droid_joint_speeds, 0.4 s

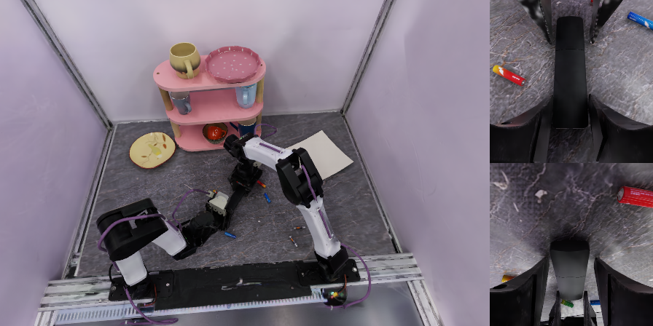R joints 34 131 104 -64 1 70, 329 -37 16, -1 0 -100, -58 -82 1, 51. L joints -59 102 19 63 -23 -8, 244 21 26, 78 -53 -32, -56 -83 0, 38. Camera -176 -25 925, 57 -3 -82, -7 -100 -1

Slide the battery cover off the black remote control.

[0.00, -0.01, 0.03, -0.04, 0.00, 0.00, 0.39, -0.01, 0.00, 0.00, 0.00, -0.01, 0.00, 1.00]
